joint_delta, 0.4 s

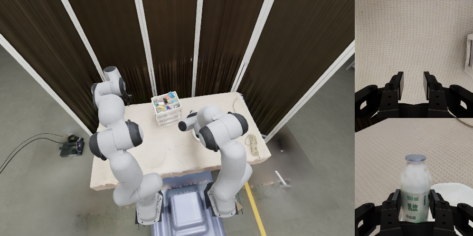R joints 37 16 -20 -135 -89 146 93, 551 -175 100, 56 -49 -67, -64 -77 2, 35. L joints 16 12 -4 -100 1 112 -46, 608 384 299, 0 1 -100, 23 -97 -1, 27. Camera -195 40 1248, 56 -3 -83, -8 -100 -2

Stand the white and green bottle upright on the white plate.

R581532529458530259676465 L500500500500500500500499
